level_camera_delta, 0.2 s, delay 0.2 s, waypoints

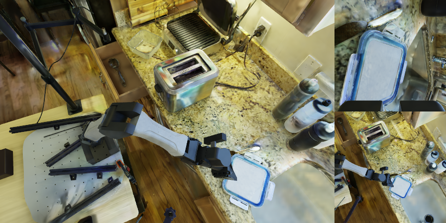R 258 745 97, 80 60 -6, 60 -80 -6, 0. Camera 826, 0 89 46, 100 0 0

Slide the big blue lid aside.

R546531502501501501500
